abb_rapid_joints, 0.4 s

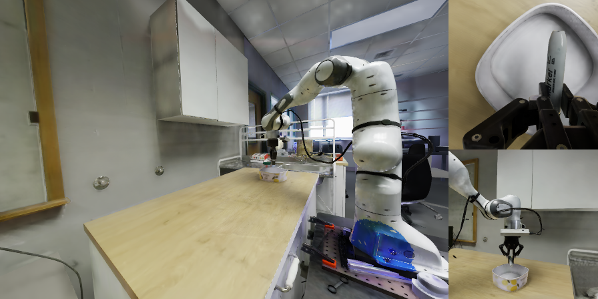R joints -13 4 -22 -120 2 124 -65, 457 -316 117, 0 0 -100, -48 88 0, 18. Camera 124 713 286, 59 -81 -6, -81 -59 -4
MoveAbsJ [-13.1,4.3,-21.9,-119.8,1.6,123.8,-64.9], vmax, fine, tool0;
g_MoveTo 17.9;

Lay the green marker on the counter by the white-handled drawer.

MoveAbsJ [-13.2,10.9,-21.6,-124.0,5.1,134.2,-67.1], vmax, fine, tool0;
g_MoveTo 0.0;
